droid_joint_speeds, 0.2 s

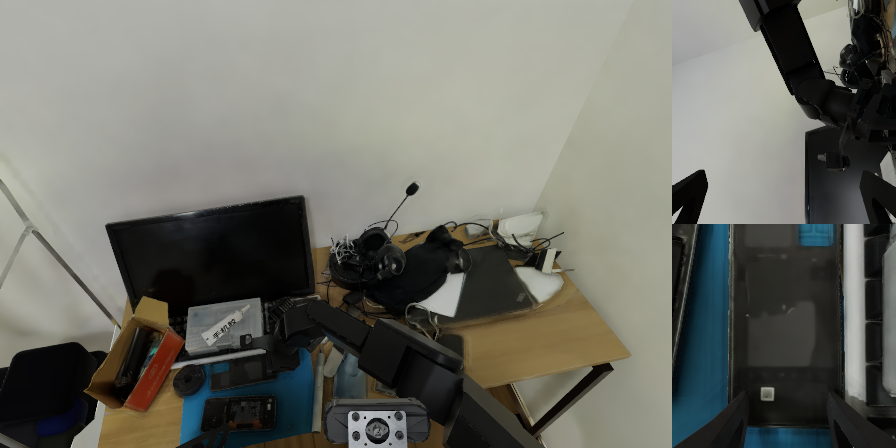R joints -47 -10 66 -45 -27 49 46, 403 194 17, -8 45 -89, 98 17 0, 48. L joints -35 -31 0 93 -63 55 40, 210 257 143, 67 -69 27, 38 2 -92, 94. Camera -24 31 946, 69 0 -72, -1 -100 -1

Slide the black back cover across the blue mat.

[0.00, 0.00, -0.02, -0.02, -0.01, 0.01, 0.02, 0.52, 0.00, 0.00, 0.00, 0.00, 0.00, 0.00, 0.00, 0.06]
